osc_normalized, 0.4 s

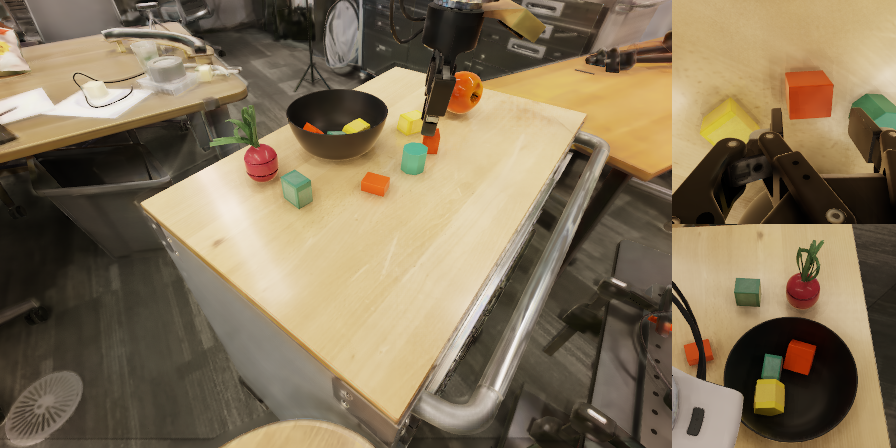R 561 -91 52, 4 6 -100, -48 88 3, 53. Camera 359 392 313, 46 -54 -70, -78 -63 -2

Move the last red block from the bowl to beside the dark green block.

[0.242, 0.085, 0.138, 0.259, -0.004, -0.331, -0.49]
